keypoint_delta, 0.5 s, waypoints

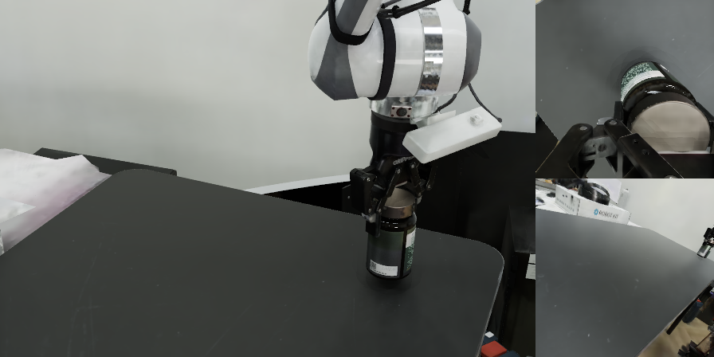R 168 521 874, 0 100 0, -80 0 -60, 63. Camera 610, 0 46 89, 100 0 0

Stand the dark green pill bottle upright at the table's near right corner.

R500502502467499477530499523
